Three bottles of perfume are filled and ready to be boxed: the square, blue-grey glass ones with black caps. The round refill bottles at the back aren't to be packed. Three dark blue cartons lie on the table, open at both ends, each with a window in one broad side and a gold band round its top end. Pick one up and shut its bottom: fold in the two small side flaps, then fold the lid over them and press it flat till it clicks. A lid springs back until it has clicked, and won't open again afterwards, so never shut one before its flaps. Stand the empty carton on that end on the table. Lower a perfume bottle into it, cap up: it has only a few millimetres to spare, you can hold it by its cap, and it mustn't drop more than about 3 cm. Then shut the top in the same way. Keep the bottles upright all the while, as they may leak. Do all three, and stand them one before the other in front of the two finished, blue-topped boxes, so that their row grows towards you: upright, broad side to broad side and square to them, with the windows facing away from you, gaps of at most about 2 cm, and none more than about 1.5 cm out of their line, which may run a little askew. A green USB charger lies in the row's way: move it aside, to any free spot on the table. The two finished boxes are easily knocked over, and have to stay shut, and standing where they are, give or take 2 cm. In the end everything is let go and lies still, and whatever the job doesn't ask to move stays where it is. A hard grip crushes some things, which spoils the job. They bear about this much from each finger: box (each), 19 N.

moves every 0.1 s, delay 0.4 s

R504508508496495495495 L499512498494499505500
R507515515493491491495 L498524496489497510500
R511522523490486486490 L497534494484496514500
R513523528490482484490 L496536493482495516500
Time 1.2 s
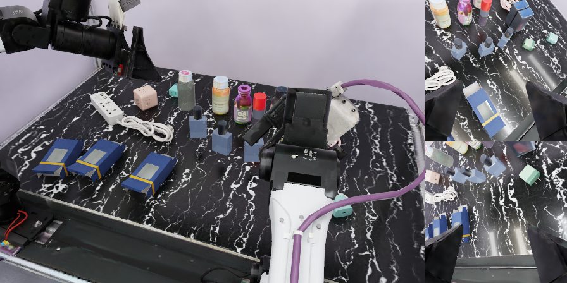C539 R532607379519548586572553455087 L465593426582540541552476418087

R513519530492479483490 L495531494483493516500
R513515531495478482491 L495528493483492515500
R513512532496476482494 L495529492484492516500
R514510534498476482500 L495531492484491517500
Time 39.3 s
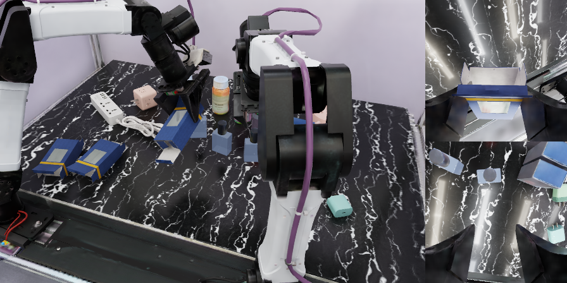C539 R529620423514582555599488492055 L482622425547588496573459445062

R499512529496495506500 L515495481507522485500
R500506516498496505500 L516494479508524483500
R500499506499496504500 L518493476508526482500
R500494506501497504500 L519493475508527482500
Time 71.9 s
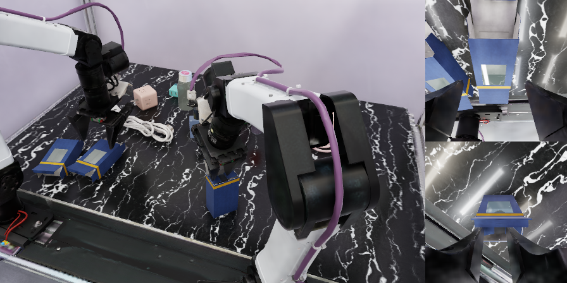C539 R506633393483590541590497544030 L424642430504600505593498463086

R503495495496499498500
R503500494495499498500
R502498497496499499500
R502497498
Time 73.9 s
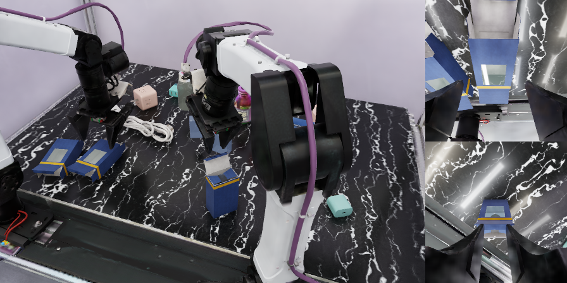C539 R502621406484590539589497545030 L424642430504600505593498463086

R501496490519500511500
R500481494525500513500
R500479496528499515500
R502483496528500515500
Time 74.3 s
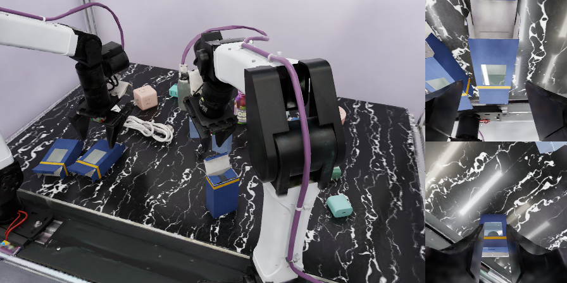C539 R502628407482589543589496545030 L424642430504600505593498463086

R504494492526500514500
R505500489524499513500
R506508487517500510500
R507514487512500507500
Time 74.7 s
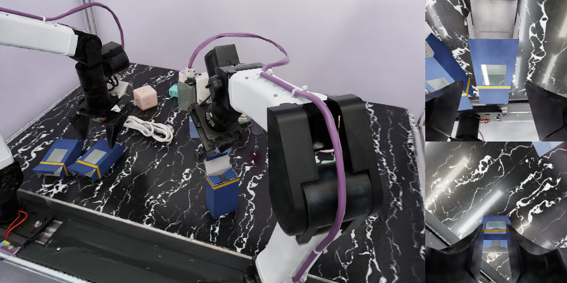C539 R503624402473575561590496544030 L424642430504600505593498463086

R506518489502500502500
R506523488495501498500
R503520493487500494500
R503521493481500492500
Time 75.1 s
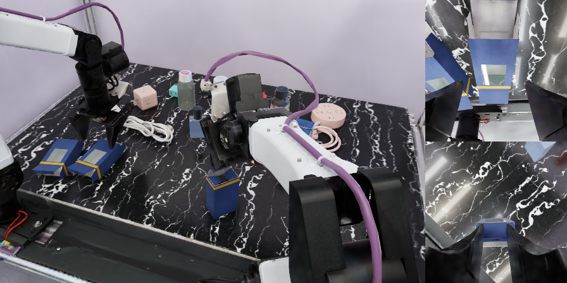C539 R506626396468561573590497543030 L424642430504600505593498463086

R502519496477500489500
R501515497477500488500
R499516498478500488500
R498517499479500489500
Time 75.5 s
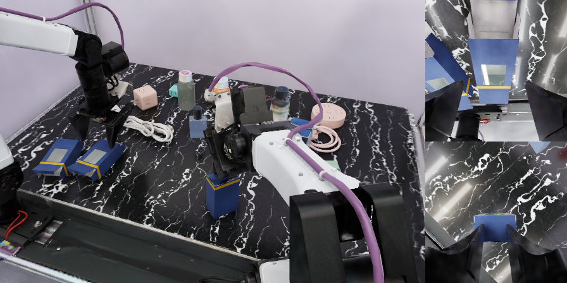C539 R507630394469565569590498543030 L424642430504600505593498463086

R499516496484500492500
R502514492489500494500
R505514485492501495500
R506514484493501496500
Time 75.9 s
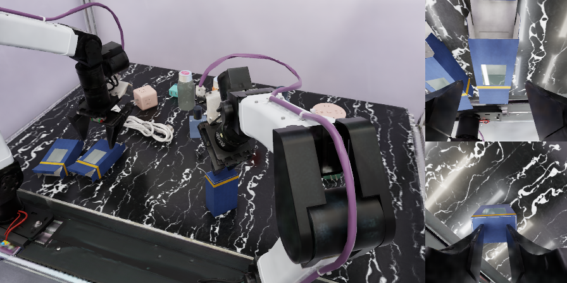C539 R506632398476581553590497544030 L424642430504600505593498463086

R509512475489502494500
R512511467485502493500
R512510468485502493500
R509502474481501492500
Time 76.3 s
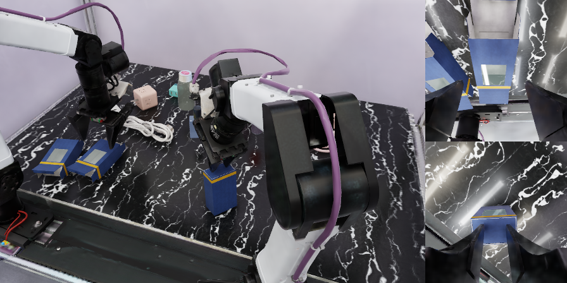C539 R505632400478584550589497545030 L424642430504600505593498463086

R505493481477501490500
R502486491478500490540
R499480500482500491540
R500485497489500494540
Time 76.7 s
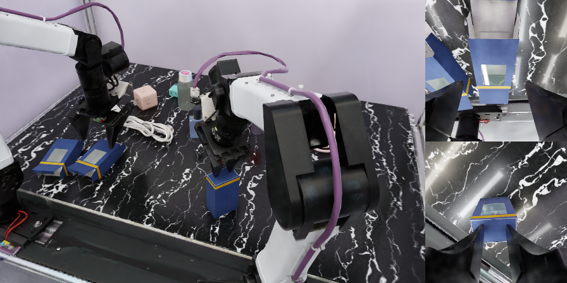C539 R507632395482589542590497544030 L424642430504600505593498463086

R501491494494501496519
R502498491496501497514
R501498493498501498505
R500498497
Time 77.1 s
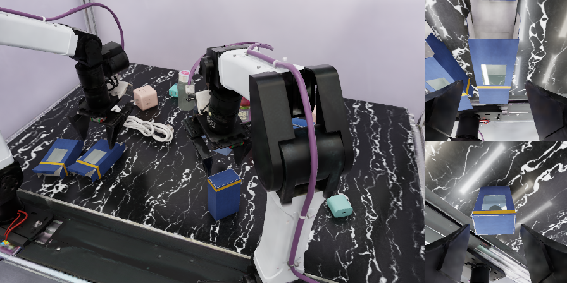C539 R507627397490596525589497546072 L424642430504600505593498463086

R499498499
R499498501
R499498501
R499498501
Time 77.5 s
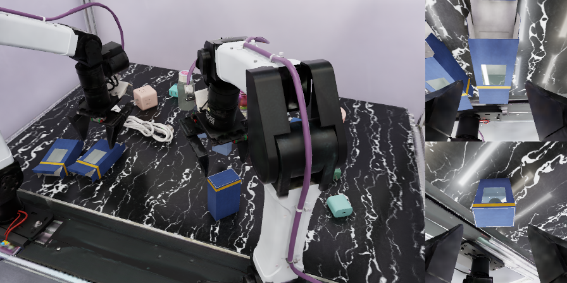C539 R508627394493598521589497546086 L424642430504600505593498463086

R499498501
R499498501
R499498501
R500498501
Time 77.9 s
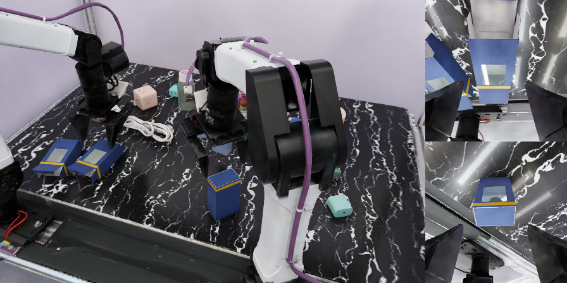C539 R508627394493598521589497546086 L424642430504600505593498463086

R500498501
R500498501
R499512503503498501500 L502514503502500499500
R499525505504497502500 L505528507503501498500
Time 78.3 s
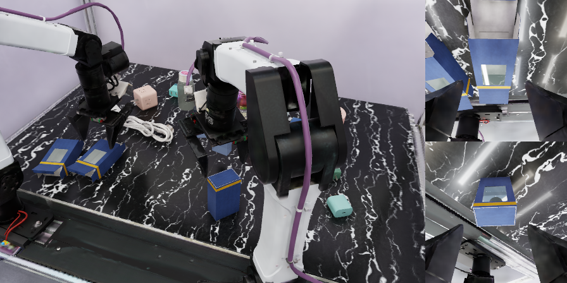C539 R507627394493598520589497545086 L424642430504600505593498463086

R499525504504497502500 L504528506503501498500
R501531498501497501500 L501531503501501499500
R502531497500496500500 L500529502501501499500
R503530494499496500500 L498526500500501500500
R503527492498497500500 L496524498499501501500
R502518495499497500495 L497516499499501501495
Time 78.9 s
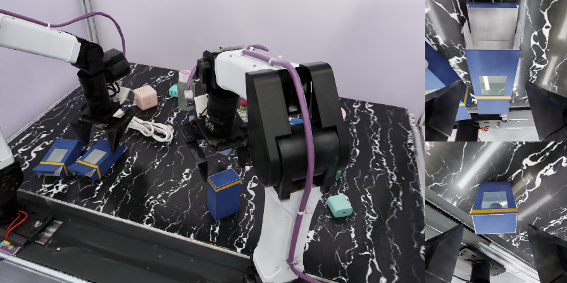C539 R507631394493597523589496545086 L425647431505600506593498463086

R501512497499497500495 L498510500500501500495
R501509498499497501490 L498506500500500500490
R501509497499497500490 L498505499500500500490
R501509496499498500490 L497505498499500501490
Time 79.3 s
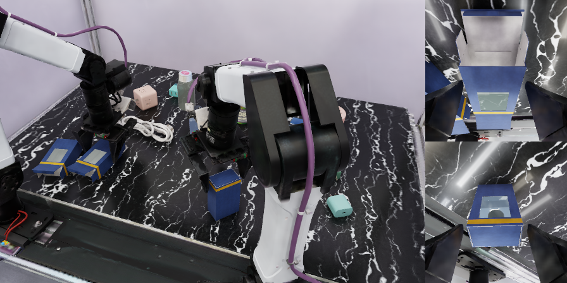C539 R508638393493597522589496546085 L424654430504600506593498462085

R502509496498498500490 L496505498499500501490
R501508496498498500490 L497504498499500501490
R501505497499498500490 L497503498499500501490
R501503499499499500491 L499502499500501500490
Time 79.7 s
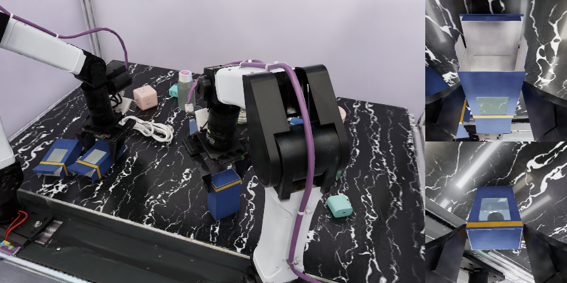C539 R508639393493597523588496546074 L425655431505600506593498462074

R500502499499500500494 L500501500500501500493
R500502499499500500495 L500501500500501500493
R500502498499500500495 L500501500500500500495
R501502499499500500505 L500501500500500500505
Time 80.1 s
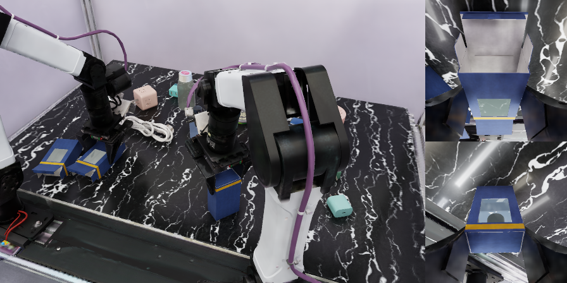C539 R508640393493597522588496548062 L424656430504600506593498463062

R500502498
R500502498
R500502498
R501502499
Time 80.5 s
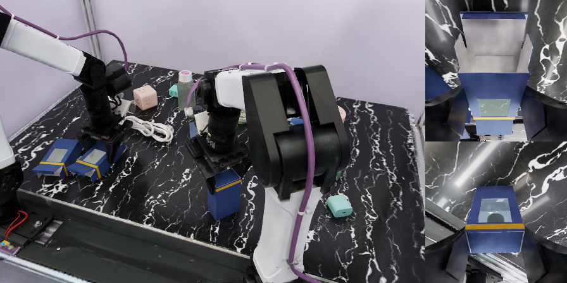C539 R508640393492597522587496548062 L424656430504600506593498462062

R500502499
R500502498
R500502498
R500502499
R500490498499501500500 L499483499500501500500
R500478498 L498465499499502500500
R513478506499510500500 L508462494500510500500
R526478515500518501500 L518461491501518499500
R523481519502517501500 L518470492502516499500
R529484523502520500500 L517477488500519499500
R529485524502522500500 L515480489500519499500
R523485522502518500500 L512481492501515499500
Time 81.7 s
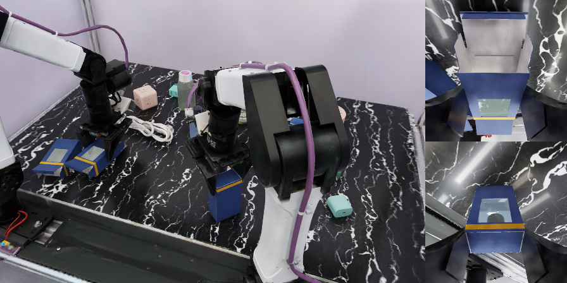C539 R510638392494598520589497545062 L424651431504600505591499458062

R529485525503522500500 L515482492501519499500
R531485526503523499500 L515483491501522499500
R525485523503519499500 L512484494501518499500
R530485526503522499500 L513485493500521498500
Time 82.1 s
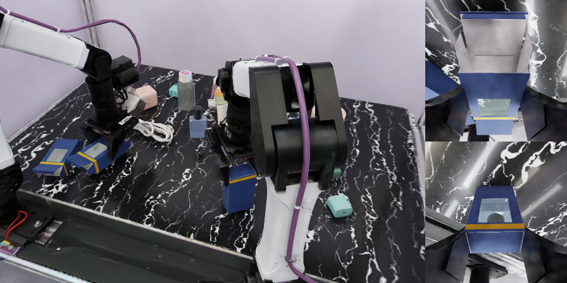C539 R518638396496598520595498531062 L427649429504600504583499444062

R533486527502524498500 L512486493500522499500
R527485523503520498500 L511486495500519499500
R533486526503522497500 L513487494500521499500
R534487525502524497500 L512489493499523499500
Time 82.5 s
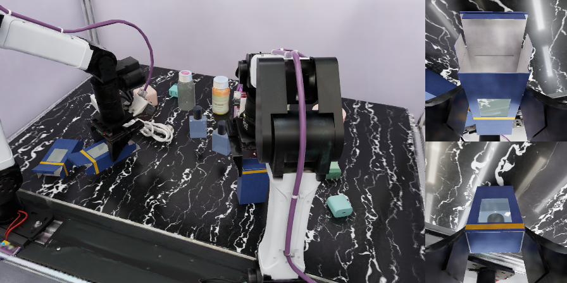C539 R527638402499598520599498512062 L430648427505600503571499429062

R527485524503520498500 L510490494499519499500
R533487527503522497500 L511491493499522499500
R534488527502523497500 L512491494500524499500
R527486525503519497500 L511491495500520499500
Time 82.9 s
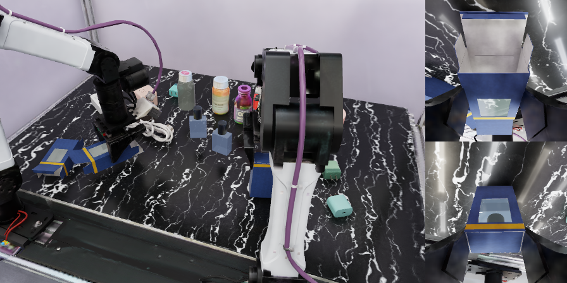C539 R534638407503598519600498494062 L432648427506600502556498417062

R528488526503519497500 L512492495500522499500
R526489522502518497500 L512493496500523498500
R523488524503516497500 L512495496500527498500
R522489523503514497500 L513496495500530498500
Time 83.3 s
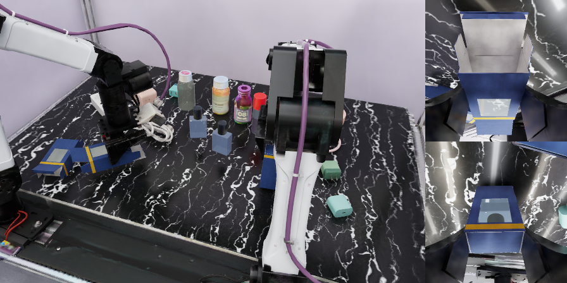C539 R543638415506598518597498475062 L433648426506600500539498408062

R515488514502511497500 L512498496499531498500
R511486510502508497500 L510500496499531499500
R509485506503506497500 L509501496499531499500
R508485505502505496500 L508501496499532499500
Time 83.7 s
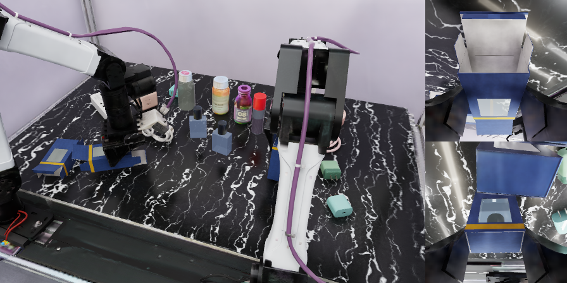C539 R548639420509598518593498464062 L435649427506600499518497402062

R508486505502505496500 L506502495499532499500
R508486505502505496500 L505503494499531499500
R507487505503504497500 L504501494498523499500
R505491504502503498500 L505498494498515499500
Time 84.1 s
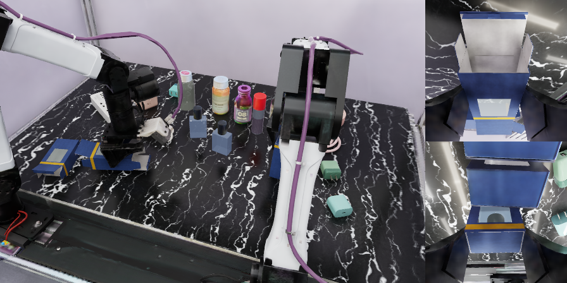C539 R548640421509598517592498462062 L437650428506600497490497400062

R503495501 L507500496499509498500
R502497500 L507502496499505498500
R501498500 L507505496499504498500
L506503495499503498500
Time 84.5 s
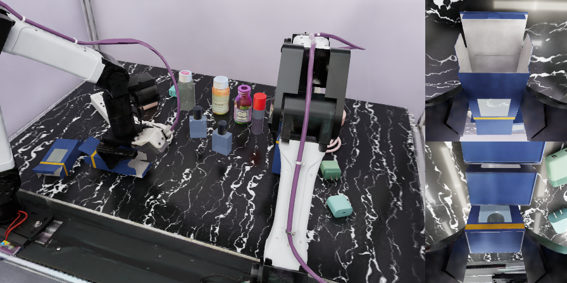C539 R550637422512598518591496458062 L438652429505600495468497405062

L505502494499502499500
L503502494
L502503493498502500500
L501503492498502501500
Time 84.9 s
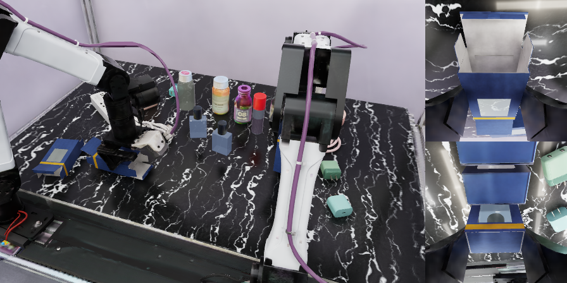C539 R550636422513597518590496457062 L438655430506600495465497406062

L502501492498502501500
L502501492498502501500
L502501493498502501525
L502501493498501501525
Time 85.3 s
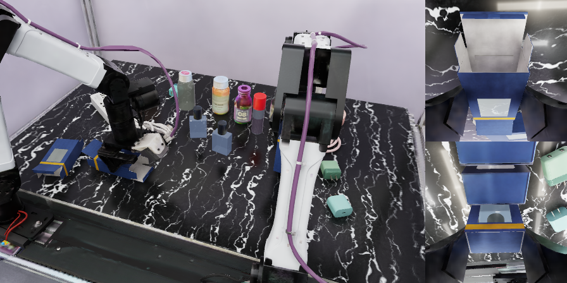C539 R550636422513597518590496457062 L438656430506600496465498406062

L502500493498501501520
L503497493
L503495494
L501496496
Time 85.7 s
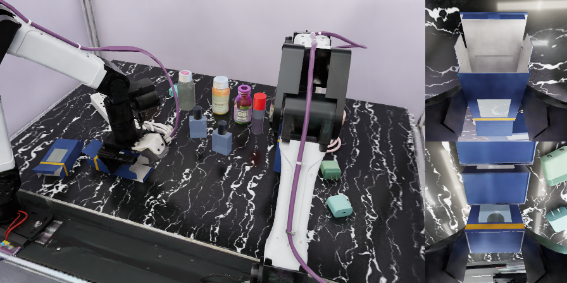C539 R550636422513597518590496457062 L438657429505600495465497406085

L500496498
L500496499
L501496500
L501496501
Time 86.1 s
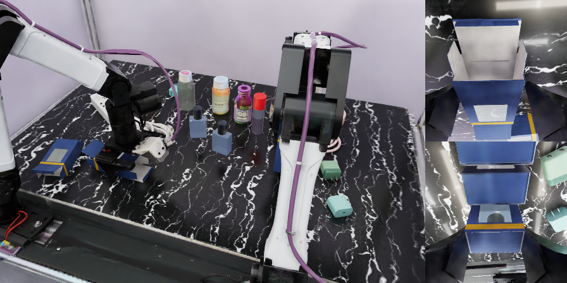C539 R550636422513597518590496457062 L439657428505600494463496407086

L502496502
L503496502
L503497502
L502497502
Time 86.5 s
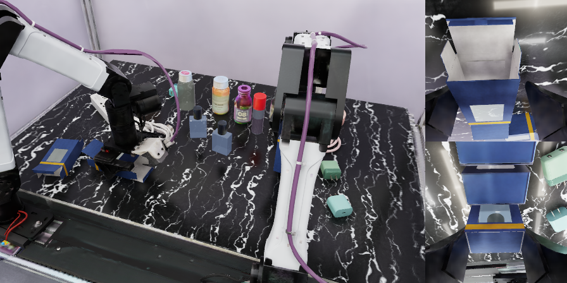C539 R550636422513597518590496457062 L438657427504600493464495407086

L501498501
hold
hold
L492487498499500503500
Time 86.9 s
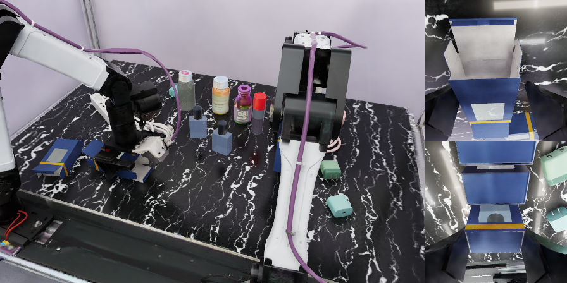C539 R550636422513597518590496457062 L439657428504600493464495407086

L485475496499499507500
L483472496498499508500
L493467499501500507500
L501467502504501507500
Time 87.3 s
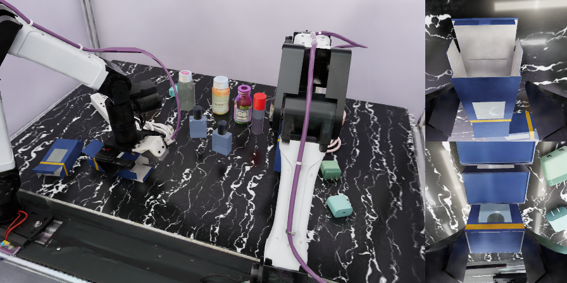C539 R550636422513597519590496457062 L439656428505600493464495407086

L503475503504501507500
L500486501503478507500
L492499500500455508500
L489506500498435507500
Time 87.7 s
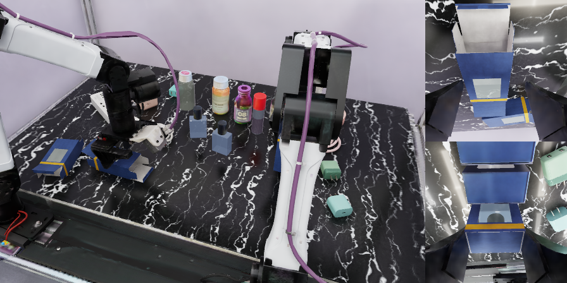C539 R550636422513597519590496457062 L439645428503600494464495407086

L491509500498425506500
L491509502498420506500
L494507502498417505500
L497507501499417505500
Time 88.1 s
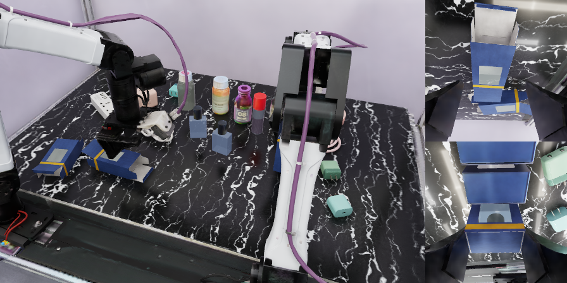C539 R550636422513597519590496457062 L441639426503600496490496401086

L497508501499417505500
L497508501499416504500
L496508502499416504500
L494508501498416504500
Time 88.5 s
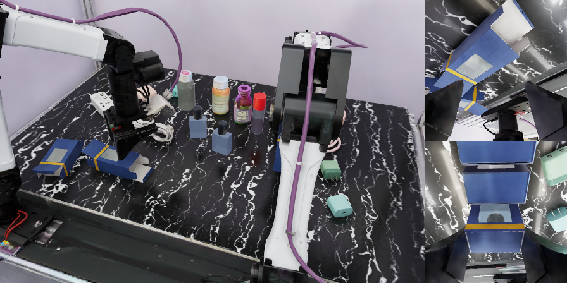C539 R550636422513597519590496457062 L439640423504600496561495421086

L495507502499416504500
L497506503500416503500
L497507503500415503500
L496508504500415504500
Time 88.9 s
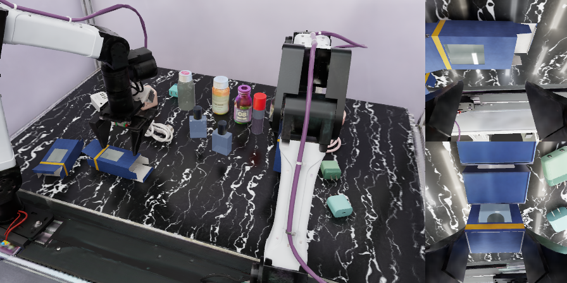C539 R550636422513597519590496457062 L441640420503600497599496487086

L496508506500414504500
L485508512498440501500
L475509514497465499500
L472510514497485498500
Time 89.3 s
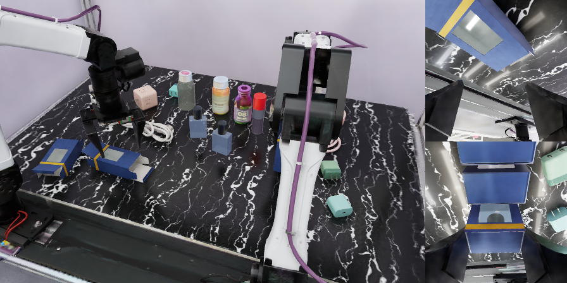C539 R550636422513597519590496457062 L444639418503600499580498560086

L475510513498493498500
L480510508
L482510506498500500500
L483510505499500501500
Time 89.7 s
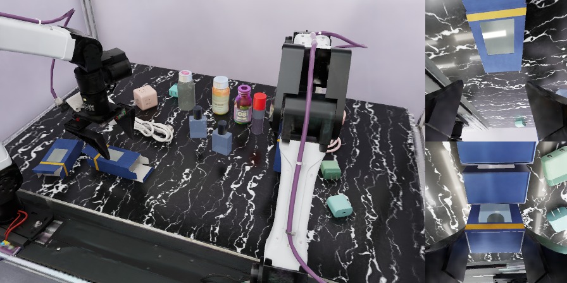C539 R550636422513597519590496457062 L442639423505600499542499591086

L484510503
L485510502499500502500
L485510502
L485510503499500501500
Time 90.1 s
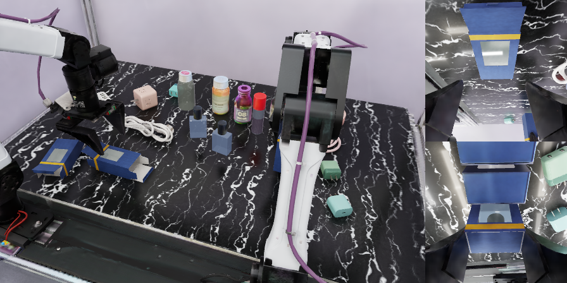C539 R550636422513597519590496457062 L438639426508600498538499593086

L486510501
L488510500
L491509499
L493510498499501502500
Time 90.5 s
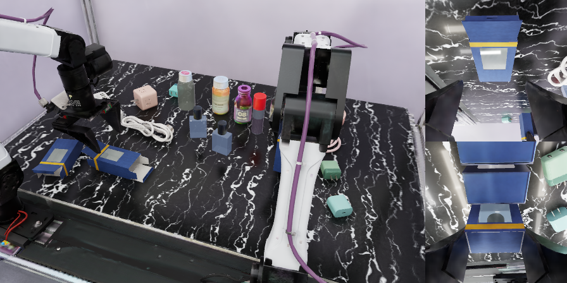C539 R550636422513597519590496457062 L435639427509600498536498593086

L493510498499501503500
L493510498499501503500
L493510498499501503500
L493509498
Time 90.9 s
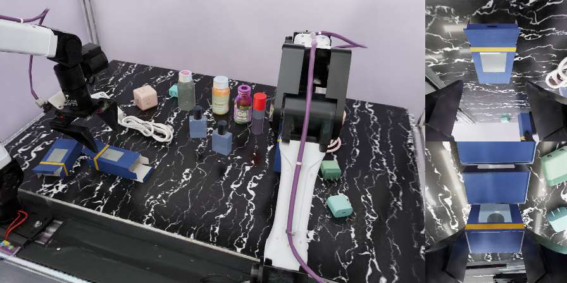C539 R550636422513597519590496457062 L434639428509600499536498593086

L495506500
L497504501
L498503502
L498502501
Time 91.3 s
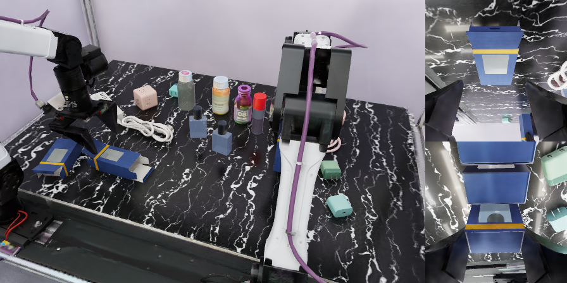C539 R550636422513597519590496457062 L433640427509600497536499593086

L498502501
L498502500
L499502500
hold
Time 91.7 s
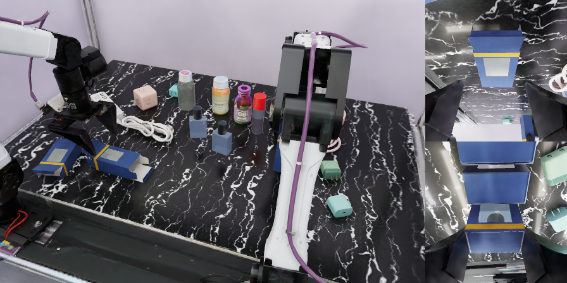C539 R550636422513597519590496457062 L433641427509600498537499593086

hold
hold
hold
R501502502 L502514505501499499500
